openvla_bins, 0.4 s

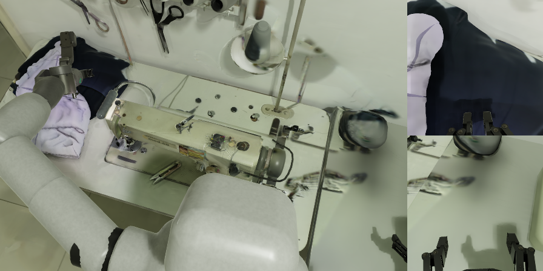R 529 262 928, -5 -51 86, 100 -8 1, 72. L -410 -215 1242, -9 -26 96, 99 -13 6, 14. Camera 1131, 0 -42 -91

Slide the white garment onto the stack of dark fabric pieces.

128 128 128 128 128 128 255 128 129 131 128 128 128 50
